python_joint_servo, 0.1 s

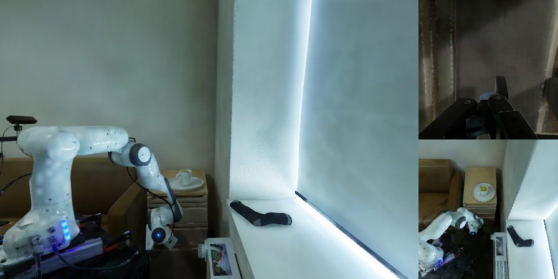R joints 7 91 -6 -79 140 124 -82, 609 132 84, 65 57 -49, 35 34 87, 40. Camera -210 -839 844, 79 60 -13, 61 -79 -1
arm.servo_j([0.117, 1.593, -0.097, -1.385, 2.447, 2.169, -1.431])
arm.gripper.move(0.040)

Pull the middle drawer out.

arm.servo_j([0.121, 1.609, -0.088, -1.341, 2.436, 2.209, -1.389])
